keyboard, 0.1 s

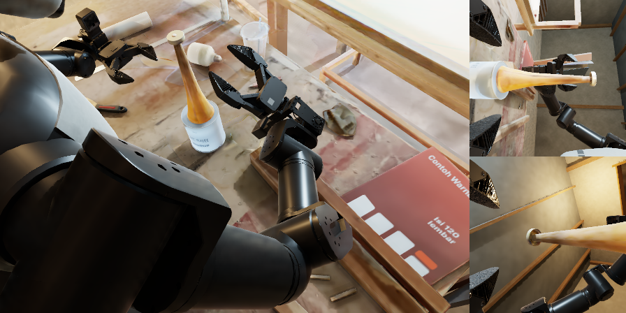R -93 429 535, -71 -60 35, -44 0 -90, 83. L -326 564 683, 80 0 -60, -60 0 -80, 92. Camera 769, -11 83 55, 99 13 0

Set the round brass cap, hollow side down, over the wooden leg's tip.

esc
